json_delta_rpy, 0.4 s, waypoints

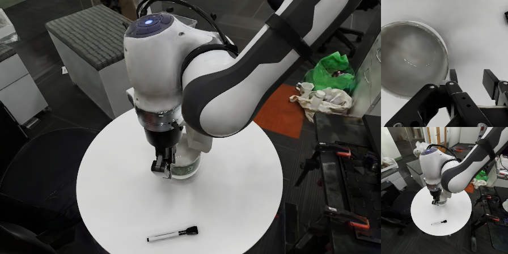R 601 105 123, 0 0 -100, -5 100 0, 39. Camera 468 417 610, 17 -67 -72, -97 -23 -2

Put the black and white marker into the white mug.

{"arm": {"position": {"x": -8.0, "y": 118.1, "z": -57.8}, "rotation": {"roll": 0.1, "pitch": 0.2, "yaw": 19.7}}}
